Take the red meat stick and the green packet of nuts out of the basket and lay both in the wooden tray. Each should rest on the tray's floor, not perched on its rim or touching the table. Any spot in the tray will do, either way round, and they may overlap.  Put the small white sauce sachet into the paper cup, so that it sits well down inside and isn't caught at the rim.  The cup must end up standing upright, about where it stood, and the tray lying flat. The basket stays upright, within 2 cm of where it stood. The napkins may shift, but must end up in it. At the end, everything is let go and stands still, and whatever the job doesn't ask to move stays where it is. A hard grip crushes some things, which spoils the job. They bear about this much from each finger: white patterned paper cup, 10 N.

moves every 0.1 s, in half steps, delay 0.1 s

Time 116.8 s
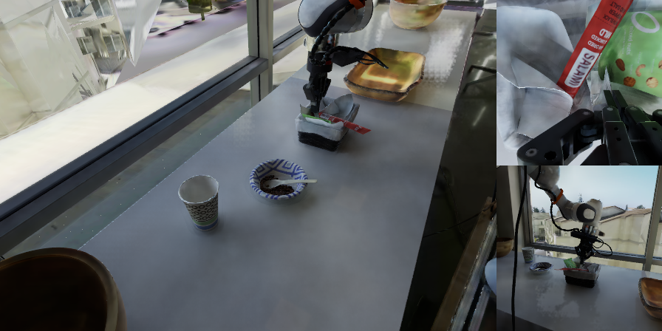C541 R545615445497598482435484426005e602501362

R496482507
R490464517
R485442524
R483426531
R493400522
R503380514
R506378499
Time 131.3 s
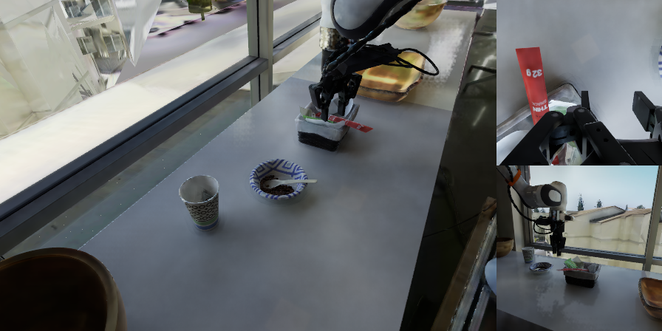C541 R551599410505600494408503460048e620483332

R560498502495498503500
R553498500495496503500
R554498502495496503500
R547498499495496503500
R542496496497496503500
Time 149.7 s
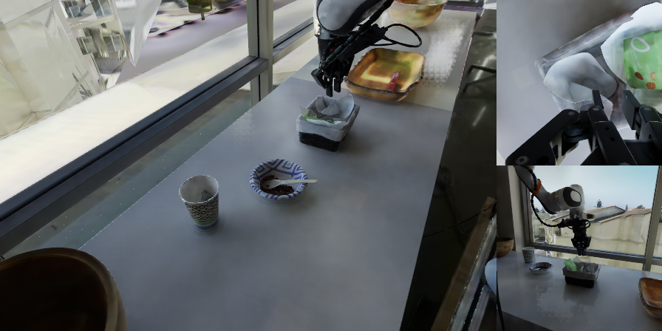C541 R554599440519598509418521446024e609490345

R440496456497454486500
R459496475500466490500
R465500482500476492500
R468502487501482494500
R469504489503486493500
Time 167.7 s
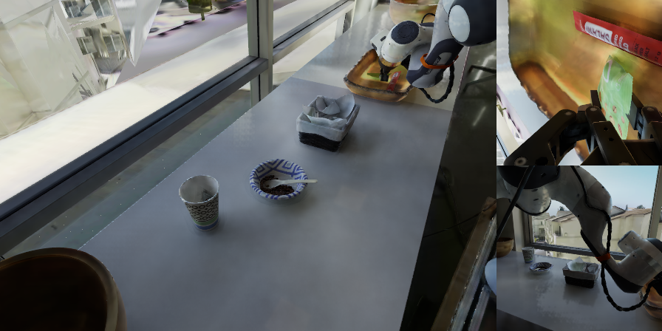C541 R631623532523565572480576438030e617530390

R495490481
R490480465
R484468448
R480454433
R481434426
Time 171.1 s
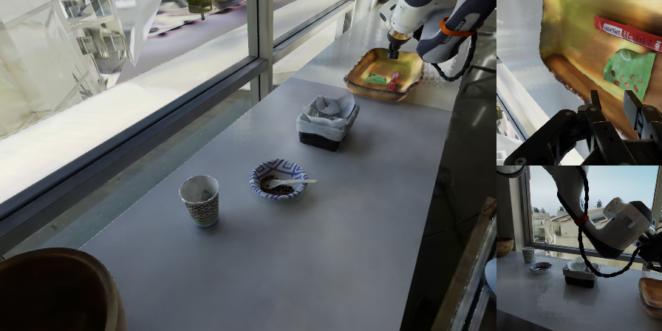C541 R626596517524565572480576438030e617505373

R499498504
hold
hold
hold
hold
hold
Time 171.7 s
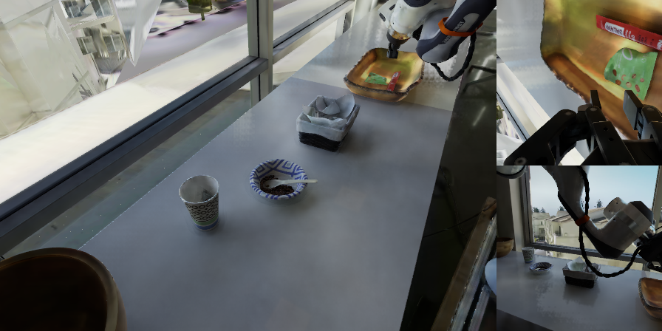C541 R626596518524565572480576438030e617505373

hold
hold
hold
hold
hold
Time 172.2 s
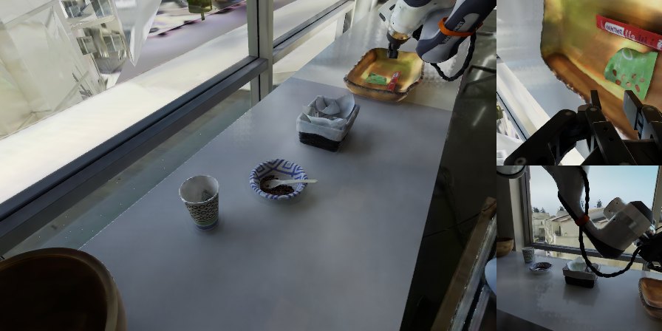C541 R626596518524565572480576438030e617505373

hold
hold
hold
hold
hold
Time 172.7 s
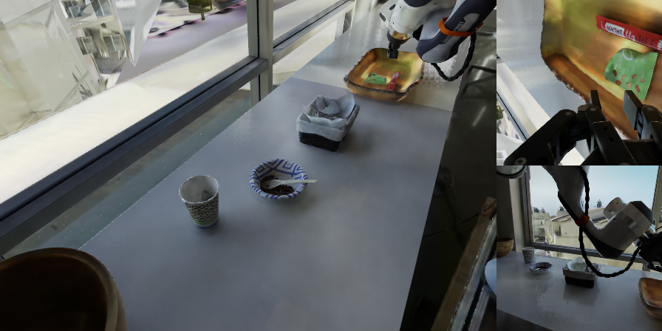C541 R626596518524565572480576438030e617505373

done
